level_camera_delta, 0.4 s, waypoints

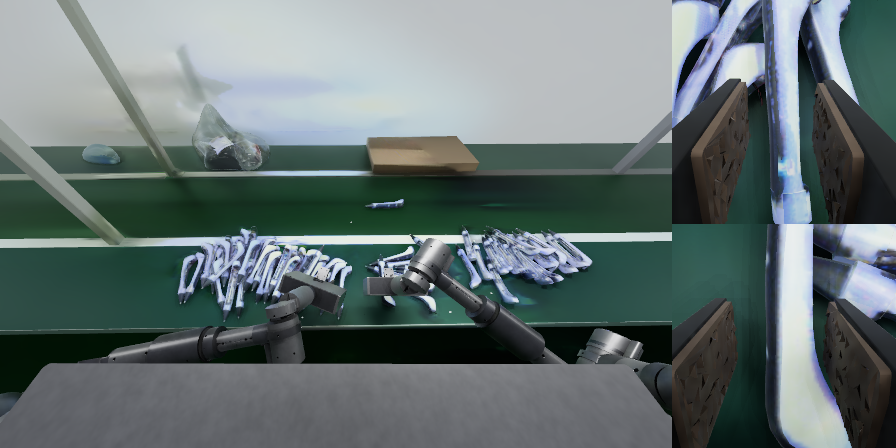R 150 661 343, -1 91 42, 100 1 0, 32. L -27 621 342, 23 77 60, 93 1 -38, 23. Base. Camera 695, 0 73 69, 100 0 0

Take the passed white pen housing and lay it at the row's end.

R501503500500500500480 L500500500500500500499
